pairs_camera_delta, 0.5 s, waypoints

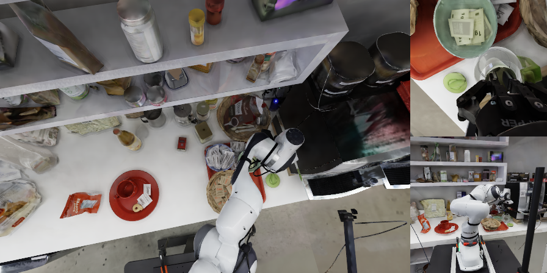R 343 89 1142, 3 26 96, 33 -91 24, 20. Camera 1209, 1 -25 -97

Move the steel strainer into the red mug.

position x=+0 y=-10 z=-44 rotation rx=-0.4 ry=-0.1 rz=-0.3 grip=+25
